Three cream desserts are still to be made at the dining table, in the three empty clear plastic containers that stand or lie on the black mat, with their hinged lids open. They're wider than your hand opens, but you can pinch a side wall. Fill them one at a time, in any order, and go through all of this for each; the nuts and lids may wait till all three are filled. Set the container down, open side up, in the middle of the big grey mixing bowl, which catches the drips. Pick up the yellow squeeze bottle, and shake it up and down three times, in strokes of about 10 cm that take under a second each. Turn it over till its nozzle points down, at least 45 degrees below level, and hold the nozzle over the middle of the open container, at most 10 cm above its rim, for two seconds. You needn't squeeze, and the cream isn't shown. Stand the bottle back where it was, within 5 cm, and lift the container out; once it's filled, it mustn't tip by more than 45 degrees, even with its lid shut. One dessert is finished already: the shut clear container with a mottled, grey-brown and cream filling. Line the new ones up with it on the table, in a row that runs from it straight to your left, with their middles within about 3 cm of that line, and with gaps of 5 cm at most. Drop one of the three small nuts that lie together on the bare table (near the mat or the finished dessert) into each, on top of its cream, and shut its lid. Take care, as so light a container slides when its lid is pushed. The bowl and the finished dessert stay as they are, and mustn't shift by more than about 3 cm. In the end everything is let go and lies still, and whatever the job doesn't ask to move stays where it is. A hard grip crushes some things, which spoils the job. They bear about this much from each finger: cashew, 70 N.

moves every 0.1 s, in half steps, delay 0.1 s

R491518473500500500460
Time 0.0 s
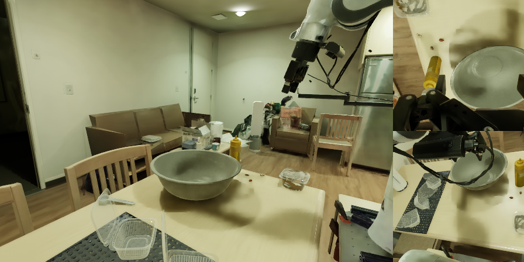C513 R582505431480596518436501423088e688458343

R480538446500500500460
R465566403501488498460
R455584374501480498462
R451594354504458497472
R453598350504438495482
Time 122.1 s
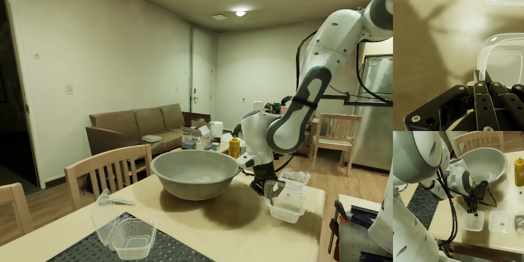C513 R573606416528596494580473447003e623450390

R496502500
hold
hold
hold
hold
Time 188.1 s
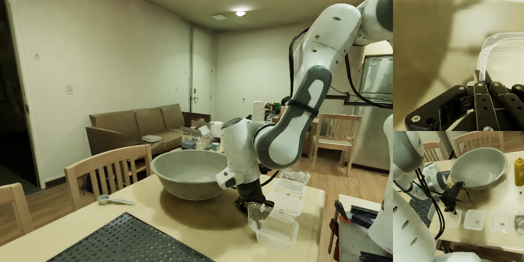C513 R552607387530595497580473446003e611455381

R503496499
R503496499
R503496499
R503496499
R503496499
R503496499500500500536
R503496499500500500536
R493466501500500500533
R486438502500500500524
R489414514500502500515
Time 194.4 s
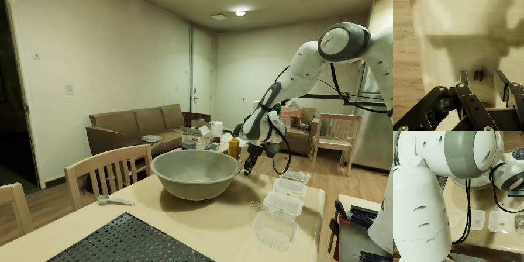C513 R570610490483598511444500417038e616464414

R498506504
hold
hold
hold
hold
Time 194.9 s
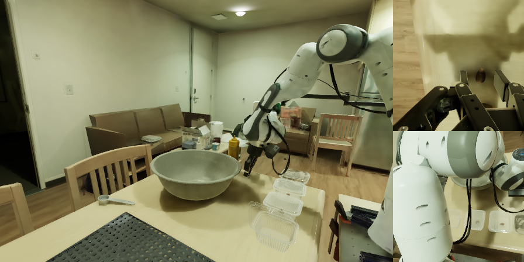C513 R569611491483598512444500417038e615465415

hold
R501498498500500500462
R501498498500500500462
R501498498500500500465
R501498498500500500475
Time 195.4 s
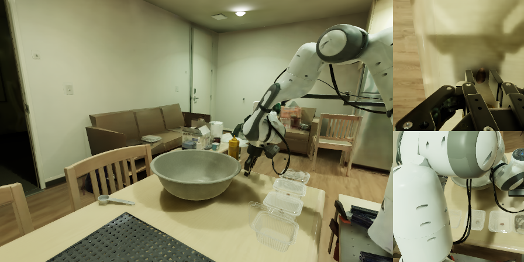C513 R569611491483598512444500417021e616465415

R501498498500500500485
R501498498500500500489
R501498498500500500489
R501498498500500500489
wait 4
R500474496
R500452491
R497426456498486499490
R495408418497474496490
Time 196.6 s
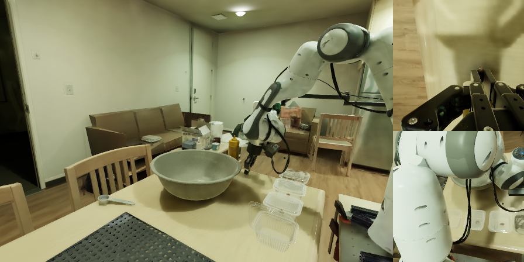C513 R568609492482598513444500417011e617463413

R493406368496444494490
R494408335496422494490
R500422313496404494490
R503434306496396494490
R508450304499392493490
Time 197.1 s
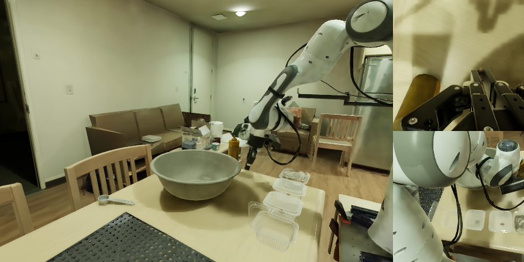C513 R563594471479598505481501402011e625453400

R510460305499390493490
R513470304499390493490
R514476307499390493490
R515482309501392494490
R516488312501396494490
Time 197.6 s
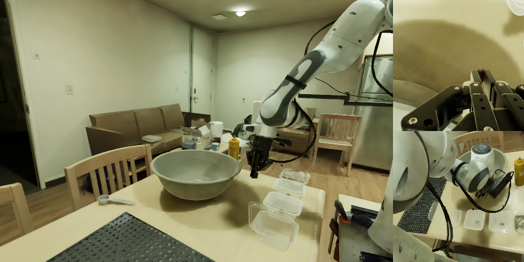C513 R562589436483598492549501413011e635446385

R515492314500418496490
R516496316500438496490
R515504318499464497490
R512510319499482497490
R510522342500494500490
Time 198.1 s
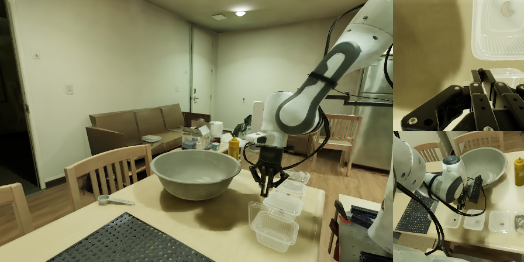C513 R562590402490598485582500443011e641444375

R506534368
R506550414
R503564453501506498490
R501568480501506498490
R497568492
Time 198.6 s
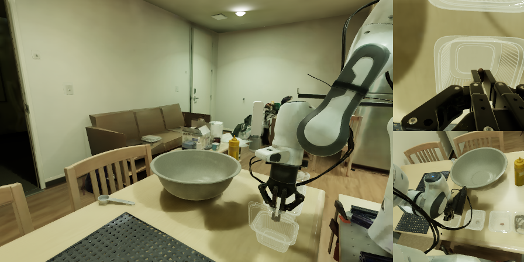C513 R563597382490598486584501446011e639444371

R495550496
R490530493
R484514492
R482504491
R484502492
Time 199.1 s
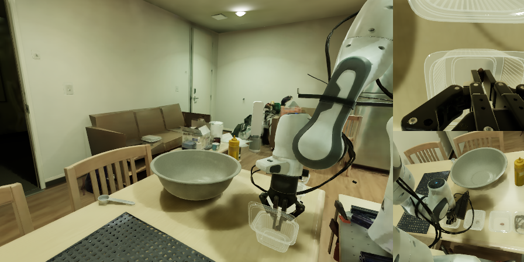C513 R565604382491599487583500445011e630446374

R486502491
R490504493
R493504497
R496504500
R499502502
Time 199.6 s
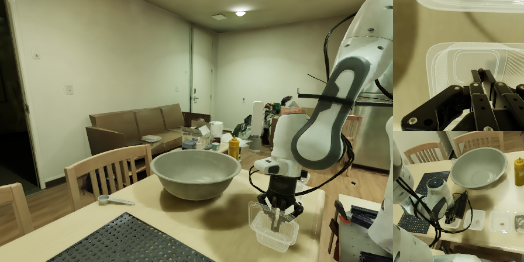C513 R563604381490599486583500445011e629446374

hold
hold
hold
hold
hold
R502498501500500500519
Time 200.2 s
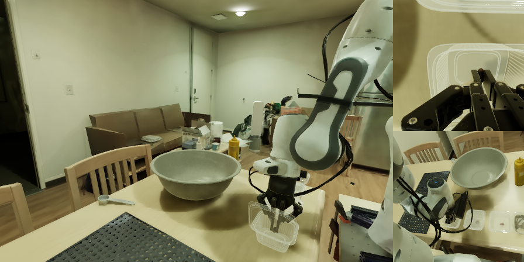C513 R563604381491599486583500444011e628447374

R502496501500500500519
R502496501500500500518
R500496500500500500510
R499462497
R496428494
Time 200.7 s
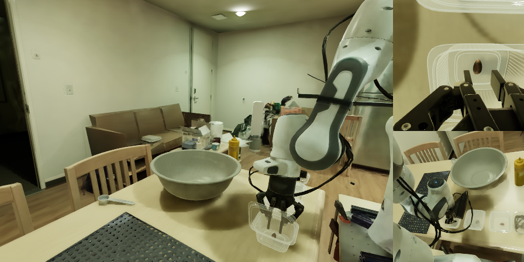C513 R562604381490599486583500445030e630446374

R494382484497502501500
R493346477495504502500
R491328464492504503500
R489324459491504505500
R476346439488504506500
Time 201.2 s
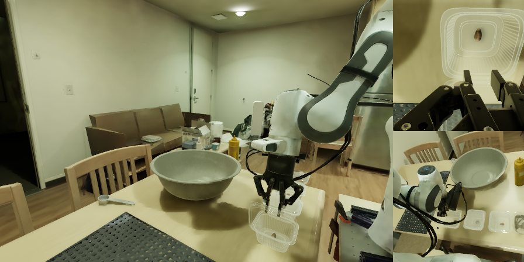C513 R557584377488598482584500445030e648443368

R464370423486504506500
R449420400483504507500
R436460380479506507500
R444512395480504504500
R449550417487504500500
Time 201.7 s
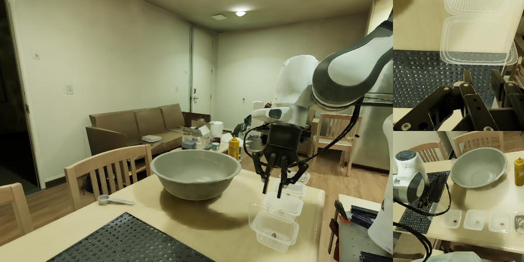C513 R548564361479594473584503445030e663444364

R468572460493504497500
R484578488
R497560514
R508538529
R516518536
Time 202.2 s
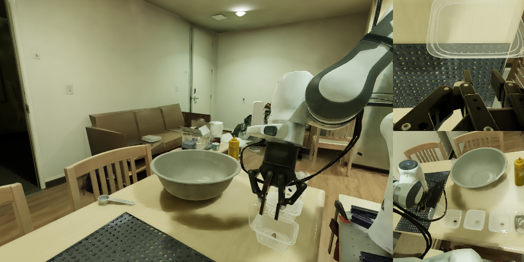C513 R545573354480593469583499444030e652443367

R523508544
R530504548
R536502549
R544502555
R550502558
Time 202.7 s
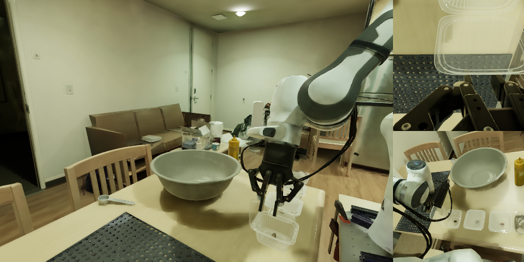C513 R547575361479593469582500443030e652443368

R560512565
R566520570
R569540573
R569554573
R562570565
